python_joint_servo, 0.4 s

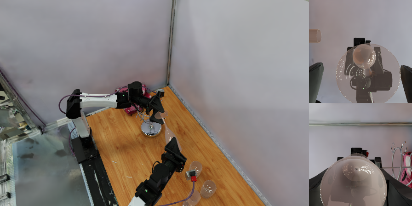R joints 21 68 57 11 -7 89, 368 -106 388, 88 47 -1, -2 0 -100, 54. L joints -15 89 74 13 42 -88, 400 59 385, 56 -83 -2, 2 -2 100, 92. Camera 88 -442 1174, 31 57 -76, 88 -47 0
right.servo_j([0.362, 1.191, 1.001, 0.187, -0.118, 1.560])
right.gripper.move(0.054)
left.servo_j([-0.257, 1.558, 1.296, 0.227, 0.730, -1.535])
left.gripper.move(0.092)

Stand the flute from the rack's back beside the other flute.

right.servo_j([0.301, 1.163, 0.997, 0.127, -0.185, 1.504])
right.gripper.move(0.014)
left.servo_j([-0.209, 1.538, 1.324, 0.177, 0.774, -1.526])
left.gripper.move(0.093)
